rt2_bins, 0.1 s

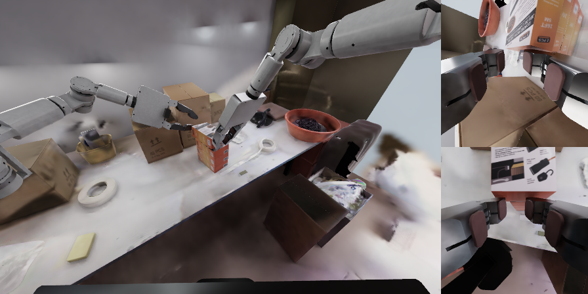R 617 6 217, 26 38 -89, 64 -76 -14, 45. L 767 147 251, 36 -76 -54, -48 35 -80, 45. Base. Camera 56 2 638, 79 1 -62, -1 -100 -2

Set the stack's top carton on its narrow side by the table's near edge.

0 125 130 130 133 134 129 141 125 130 130 129 130 127 145 128 128 128
